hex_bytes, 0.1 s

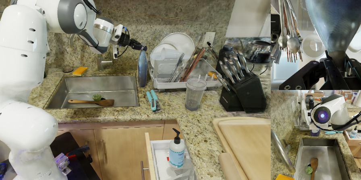R 56 363 1027, 91 40 13, -14 0 99, 23. Camera 612, 0 54 84, 100 0 0

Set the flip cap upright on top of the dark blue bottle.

800800800800800800604
